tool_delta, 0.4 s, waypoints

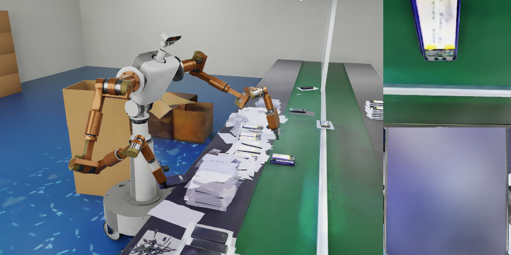R -135 803 1437, 32 90 30, 37 17 -91, 64. L 519 733 1880, 33 94 -12, 32 1 95, 84. Base. Camera 896, 0 34 94, 100 0 0

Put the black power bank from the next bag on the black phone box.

R619327597536499454482 L501501500500500500500
